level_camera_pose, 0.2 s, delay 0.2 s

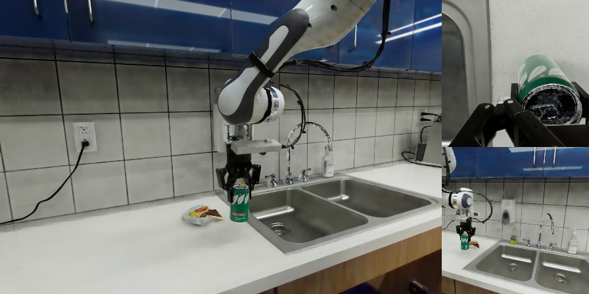R 48 241 635, -1 100 -4, -90 -2 -43, 59. Camera 373, 0 13 99, 100 3 0
R512560409499600496410498457059

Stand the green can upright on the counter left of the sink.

R507570402500600500409501460018
